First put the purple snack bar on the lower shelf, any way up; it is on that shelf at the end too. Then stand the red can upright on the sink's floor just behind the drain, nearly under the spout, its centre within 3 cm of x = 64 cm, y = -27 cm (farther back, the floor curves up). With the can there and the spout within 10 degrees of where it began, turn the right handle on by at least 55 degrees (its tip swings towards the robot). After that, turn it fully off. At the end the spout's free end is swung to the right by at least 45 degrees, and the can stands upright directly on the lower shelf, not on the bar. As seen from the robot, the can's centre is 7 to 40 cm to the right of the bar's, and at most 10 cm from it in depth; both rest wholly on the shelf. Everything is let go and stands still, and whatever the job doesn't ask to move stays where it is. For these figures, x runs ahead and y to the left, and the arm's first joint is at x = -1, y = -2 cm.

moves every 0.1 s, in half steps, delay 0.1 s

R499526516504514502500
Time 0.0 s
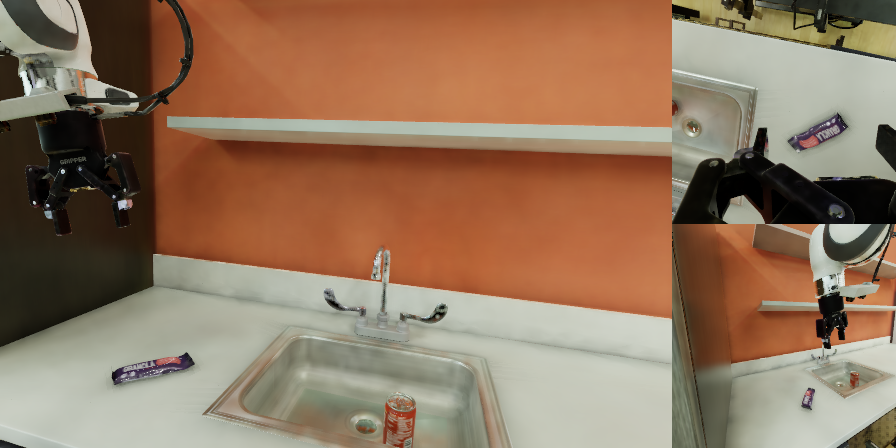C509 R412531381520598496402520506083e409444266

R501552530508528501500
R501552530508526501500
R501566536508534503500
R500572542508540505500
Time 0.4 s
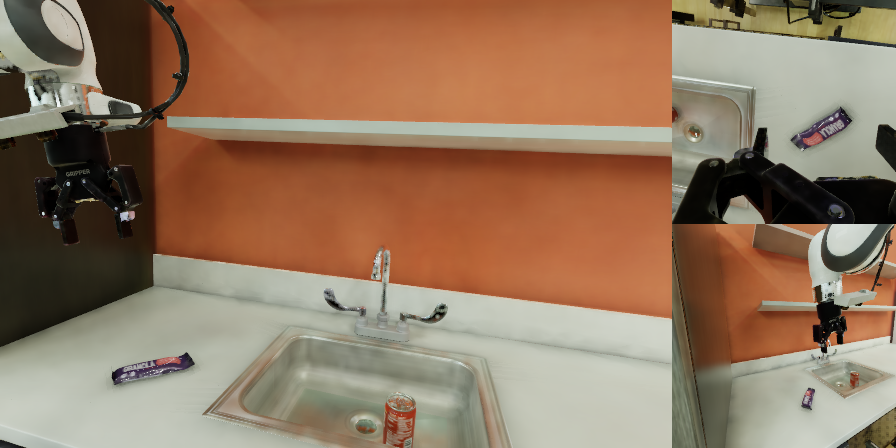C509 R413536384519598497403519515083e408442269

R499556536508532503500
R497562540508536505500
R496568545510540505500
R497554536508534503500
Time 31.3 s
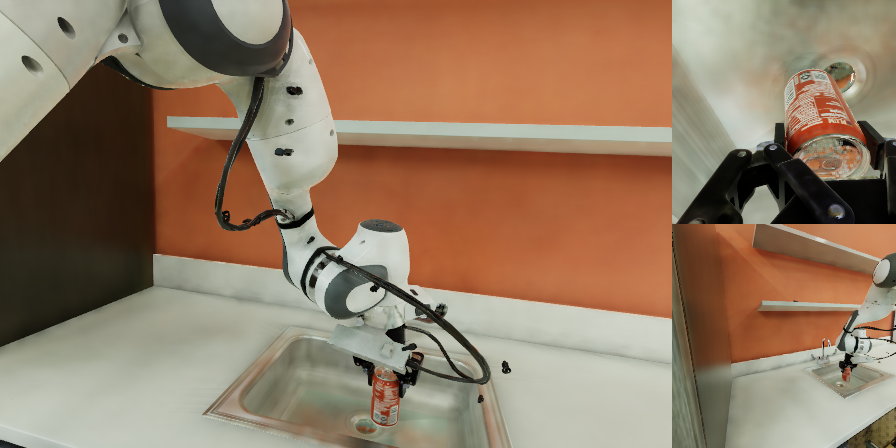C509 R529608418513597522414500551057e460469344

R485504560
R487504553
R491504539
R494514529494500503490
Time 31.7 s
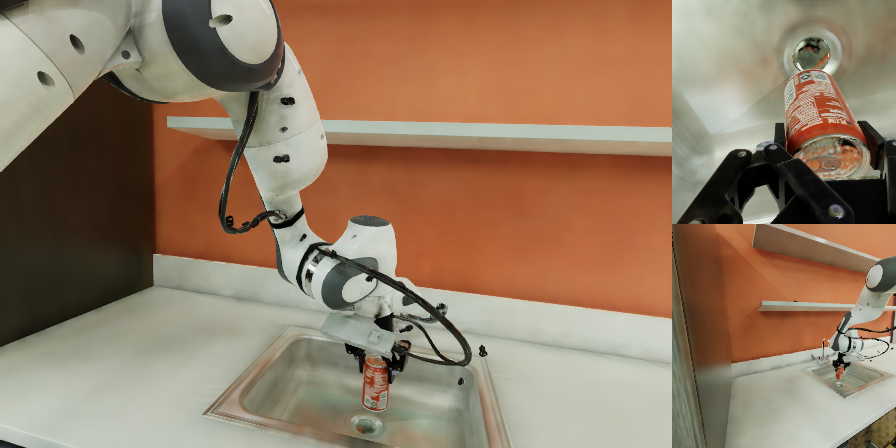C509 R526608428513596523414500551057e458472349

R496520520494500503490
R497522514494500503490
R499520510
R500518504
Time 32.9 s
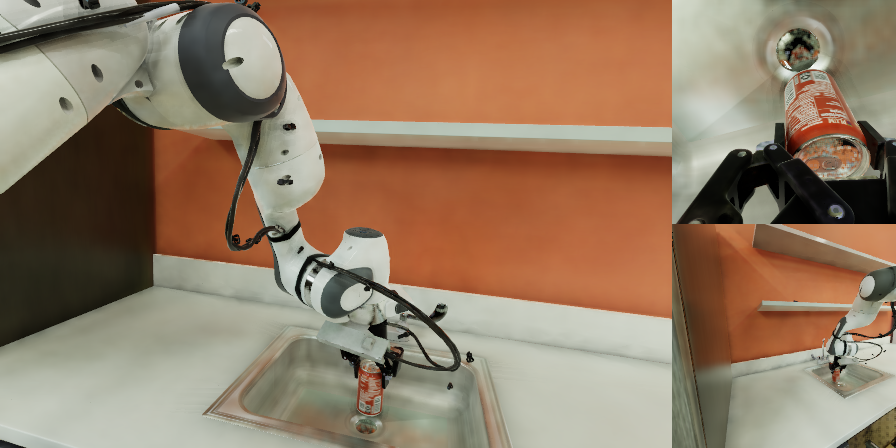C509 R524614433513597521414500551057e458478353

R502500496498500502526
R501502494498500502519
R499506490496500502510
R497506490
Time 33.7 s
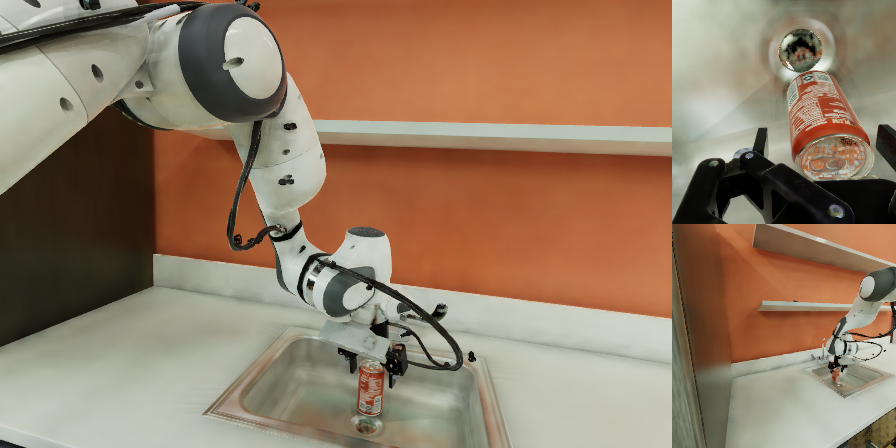C509 R525614433512597520414500551083e458478353

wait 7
R493452491502486496500
R488404479501472490500
R498372472501458486500
R505352463501450484500
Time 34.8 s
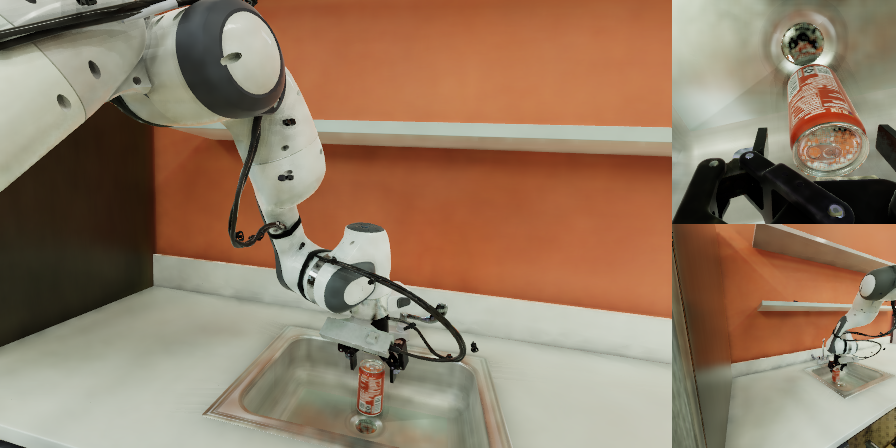C509 R525610434514597521411503545083e458476352

R524364458499446484479
R541384458499442484479
R553404463499442484482
R560418473498442482492
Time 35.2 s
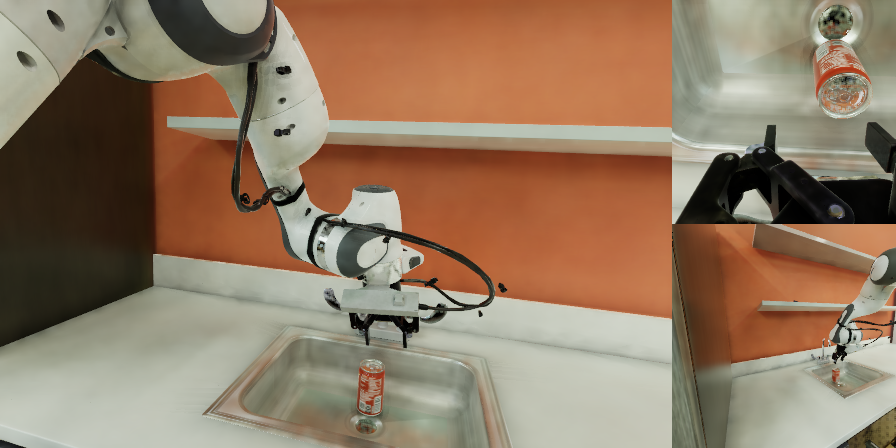C509 R532591432518595524403512522066e457467344

R561428489496442480500
R563430507496440480500
R561436527496440480500
R564442543498442480500
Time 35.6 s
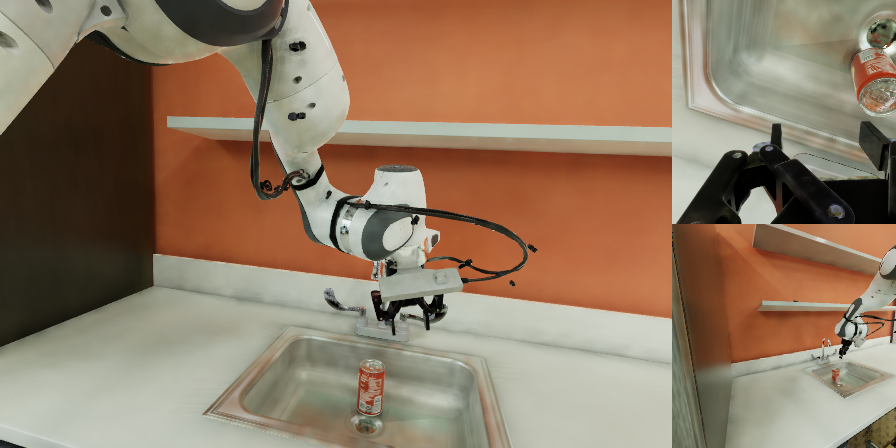C509 R543582429520594527403522496062e460465338

R563454559498444478500
R565468573498444478500
R550484562499456484500
R550488568499458484500
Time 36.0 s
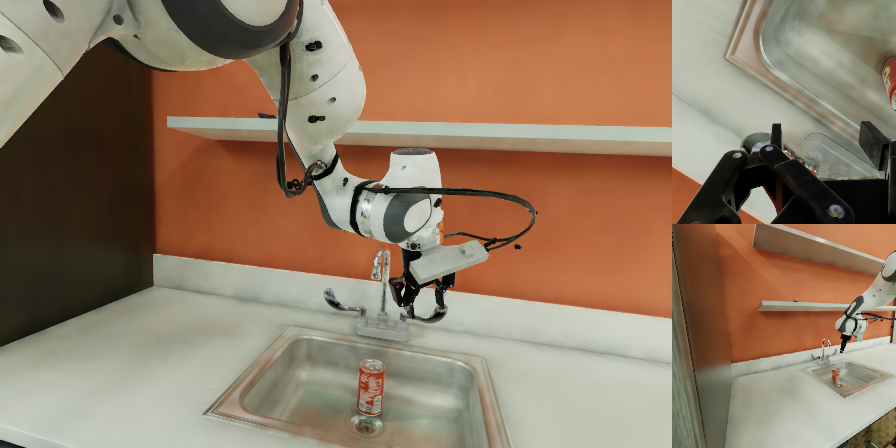C509 R551574436523593530410532471062e464467338

R557488573498456482500
R550486564501462486500
R554486570501460484500
R561488575498458482500
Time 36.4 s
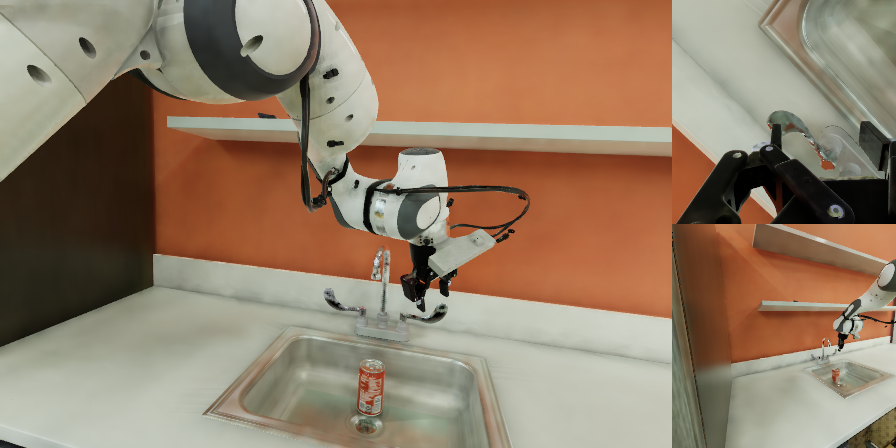C509 R557572444525591532420538454062e468474341

R552490564501464486500
R545518558501470488500
R538548549501474490500
R529566536503480494500
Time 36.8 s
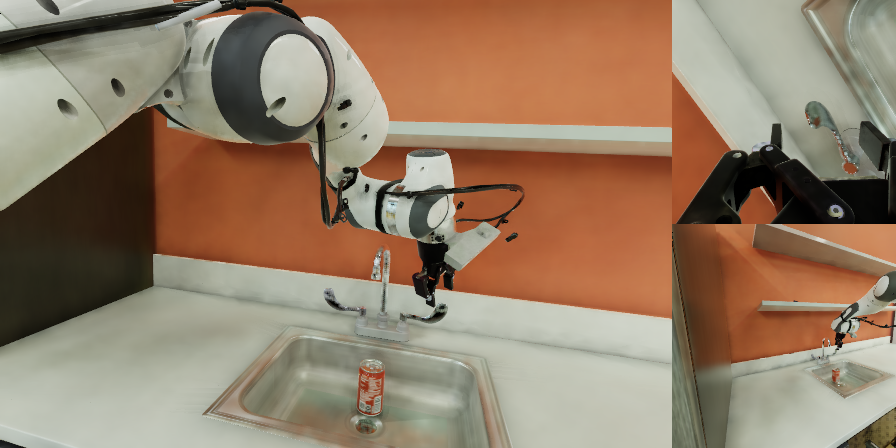C509 R563573452526590534430542442062e472483344

R520576526504486496500
R514560521506490497500
R514538519508492495500
R512512519508494495500
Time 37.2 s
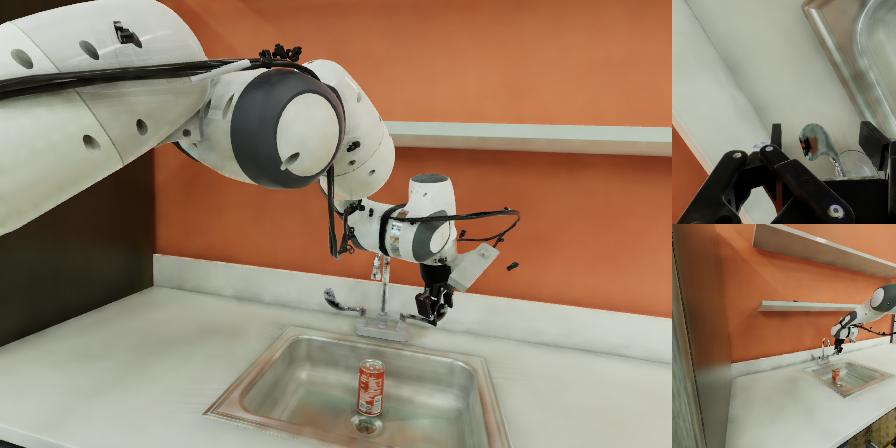C509 R565585453525591533433541438062e475491347

R510496517508494495500
R496484496510500503473
R482480475515506511473
R462482459516514521476
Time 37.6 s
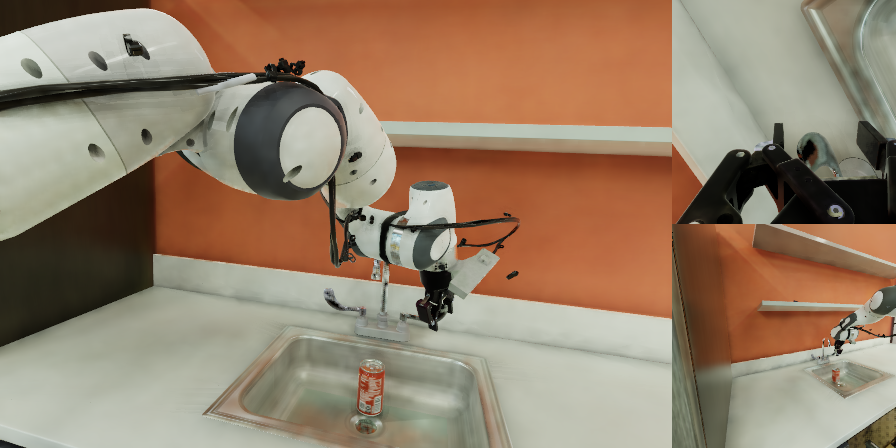C509 R565587453525591533433542438054e475493347

R445482445516518527486
R425480440515522531495
R411482444513524533500
R404482454509522529500
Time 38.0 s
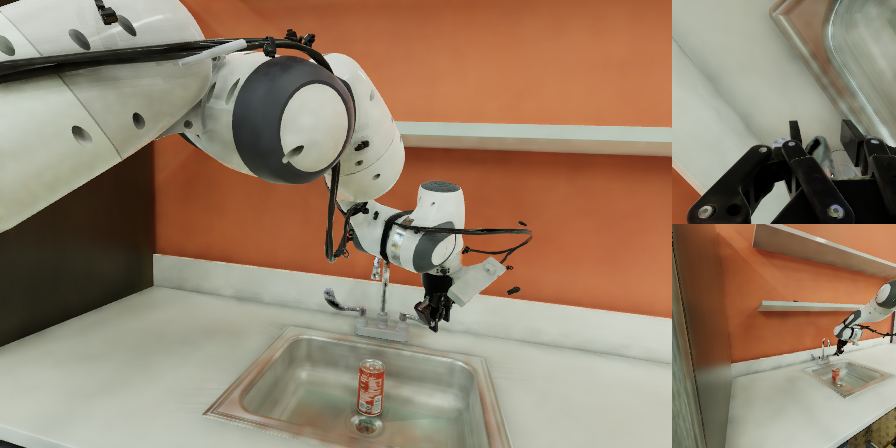C509 R562587448518591537424537447035e477488342

R407482464508520527500
R413482471506518522500
R432482480505512516500
R440482483505510512500
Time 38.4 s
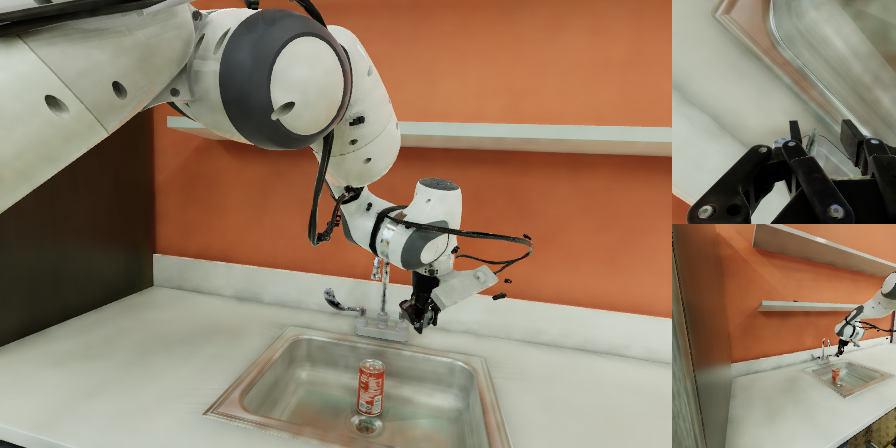C509 R554587444511592537416529455035e475481339

R447482489505508510500
R451482490507506509500
R453482494507506507500
R455482494507506507500
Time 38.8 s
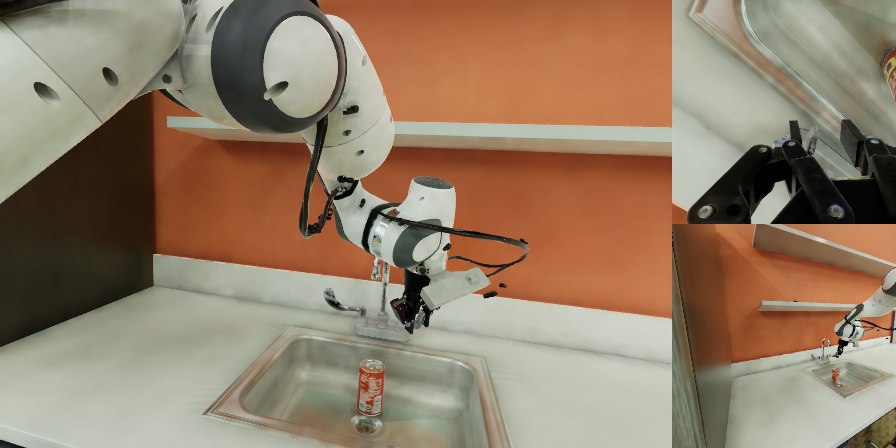C509 R548587443508593536413524458035e474478338

R457482494507506507500
R457482496507506507500
R463482495506504505500
R469482495506504503500
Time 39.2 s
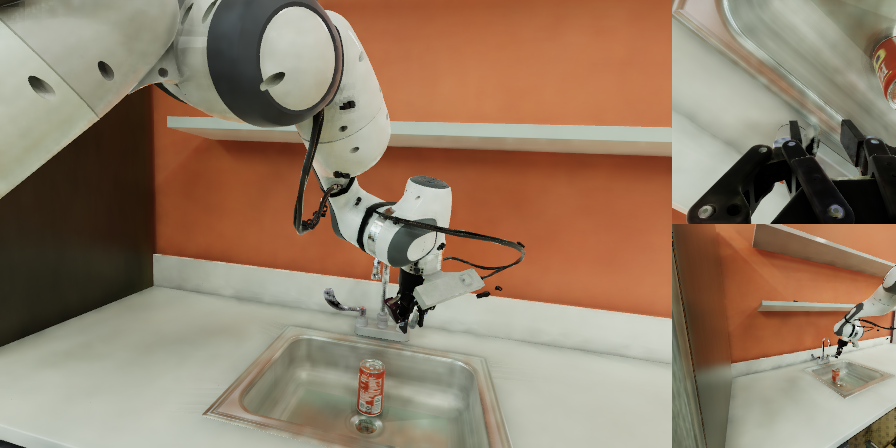C509 R545587443507593536411522460035e473477338

R475482494506502501500
R479482494506502501500
R479482494506502501500
R480482496506502501500
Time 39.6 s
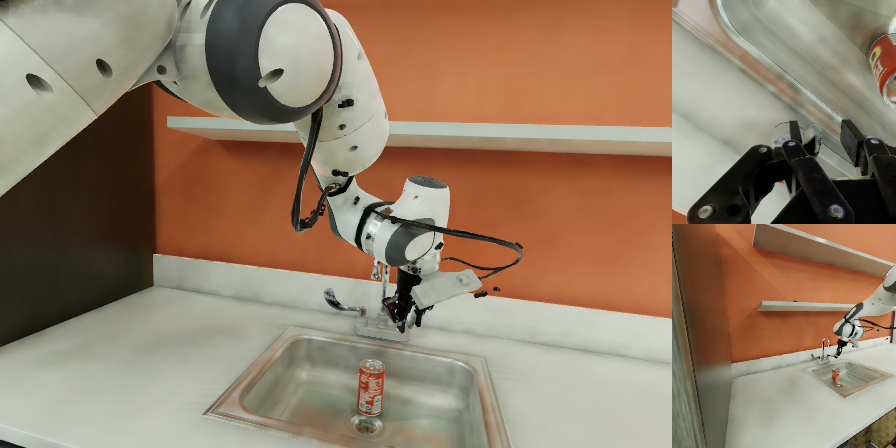C509 R544587443506593536411521460035e473476338

R481484494
R485492491
R489500491
R493504493
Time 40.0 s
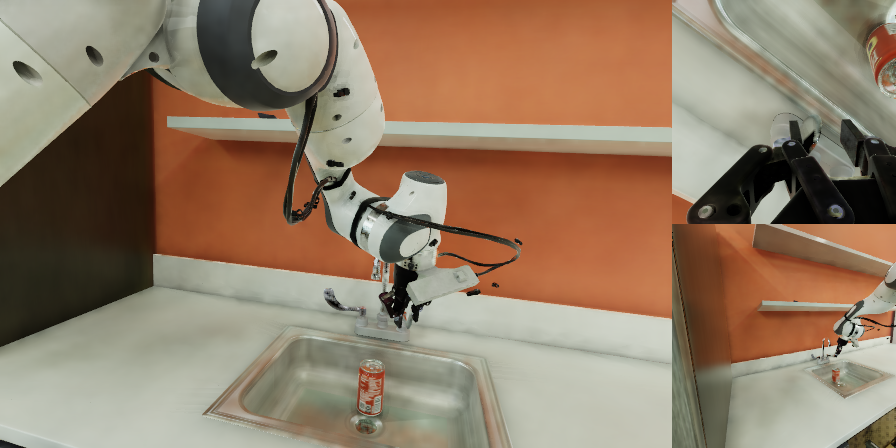C509 R542584443507592538410522463035e472474336

R498506496
R500506498
R502506500
R502504502
